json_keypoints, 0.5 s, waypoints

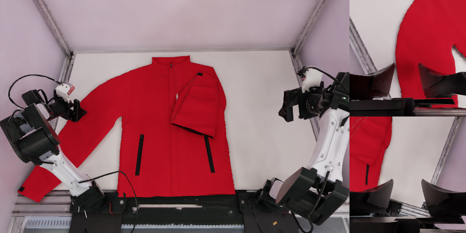R 271 -384 224, 66 22 -72, 30 -95 -1, 79. L 390 450 49, 72 -42 -55, -50 -86 0, 67. Camera -170 -1 954, 49 3 -87, 0 -100 -3
{"right": {"points": [191.8, -409.9, 310.3, 256.5, -336.7, 224.9, 286.2, -431.1, 223.8]}, "left": {"points": [303.4, 500.5, 114.6, 368.2, 411.9, 49.2, 412.2, 487.4, 49.0]}}

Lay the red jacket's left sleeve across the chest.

{"right": {"points": [191.2, -409.7, 310.5, 256.2, -337.2, 224.5, 285.7, -432.0, 224.2]}, "left": {"points": [303.4, 495.0, 89.9, 366.8, 405.3, 24.6, 411.3, 481.0, 23.0]}}
